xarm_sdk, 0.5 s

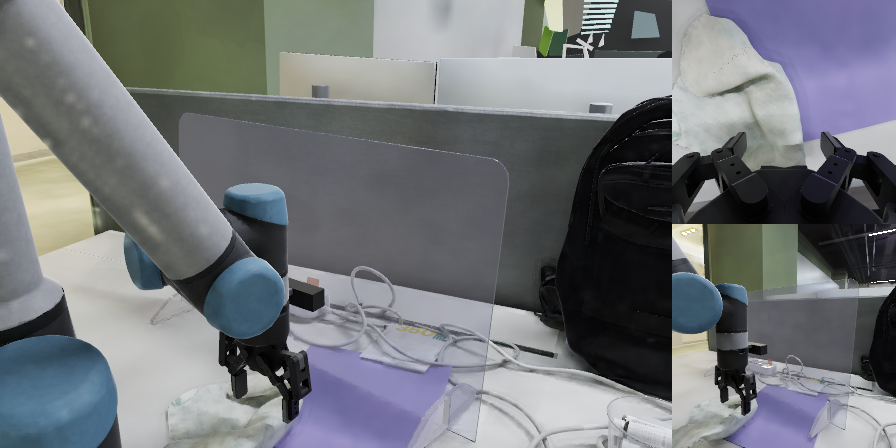R 309 -19 69, 0 0 -100, -20 -98 0, 85. Camera -283 -409 555, 86 41 -31, 43 -90 0
arm.set_servo_cartesian([308.9, -18.5, 68.6, 180.0, 0.1, -11.3])
arm.set_gripper_position(849)

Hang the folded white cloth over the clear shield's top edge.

arm.set_servo_cartesian([307.7, -19.8, 33.5, 180.0, 0.1, -11.2])
